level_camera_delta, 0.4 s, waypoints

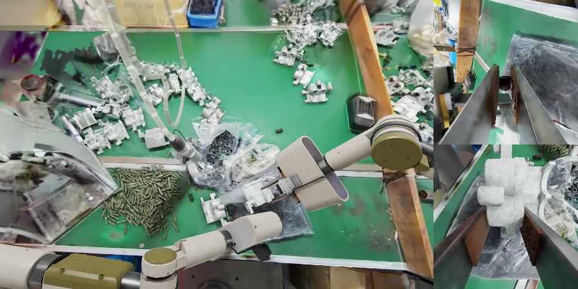R 125 555 58, -51 82 -25, -43 0 90, 34. L 124 527 -19, 73 67 14, -60 73 -33, 11. Camera 672, -3 94 34, 100 4 0

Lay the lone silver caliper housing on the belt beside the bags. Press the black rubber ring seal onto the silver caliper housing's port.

R500500500500500500466 L501501515502503499489
